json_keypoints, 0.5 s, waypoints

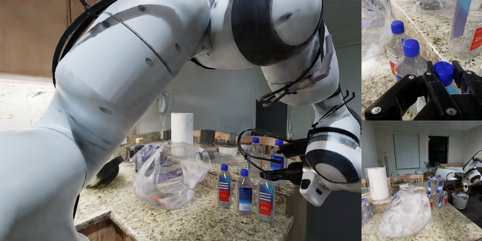R 664 -143 179, 47 82 -33, 87 -50 0, 31. Camera -67 -265 435, 81 59 -7, 59 -81 -1
{"arm": {"points": [606.8, -241.4, 218.6, 641.7, -130.5, 179.6, 685.4, -155.9, 179.4]}}

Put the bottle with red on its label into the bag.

{"arm": {"points": [541.3, -226.2, 280.0, 586.2, -121.6, 240.8, 603.8, -131.1, 240.6]}}
